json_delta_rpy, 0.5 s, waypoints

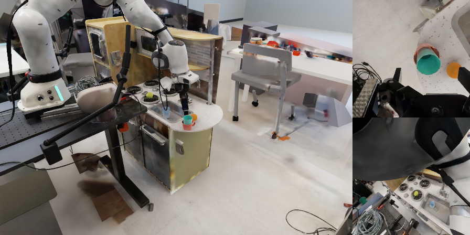R 501 -386 118, 10 -7 -99, 58 81 0, 88. Camera -160 -1103 673, 55 65 -52, 76 -64 0

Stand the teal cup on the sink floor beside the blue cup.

{"arm": {"position": {"x": 8.4, "y": -6.4, "z": 3.5}, "rotation": {"roll": -0.8, "pitch": -1.0, "yaw": 0.5}}}
